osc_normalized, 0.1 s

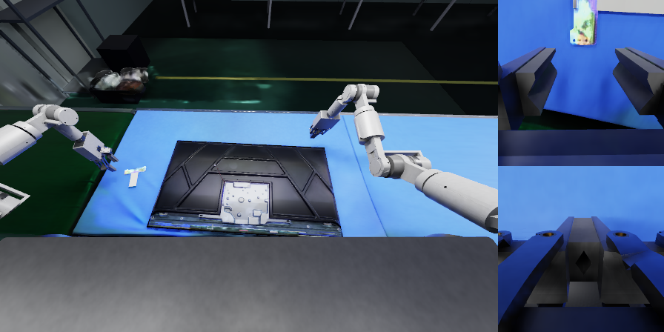R 753 -368 100, 24 3 -97, -6 -100 -5, 0. L 568 702 85, 0 0 -100, -98 -22 0, 46. Base. Camera 108 -1 841, 51 0 -86, 0 -100 0

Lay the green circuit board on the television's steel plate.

[0.000, 0.000, 0.000, 0.000, 0.000, 0.000, 1.00, 0.000, 0.000, 0.000, 0.000, 0.000, 0.000, -0.22, 0.001, -0.018, 0.000]
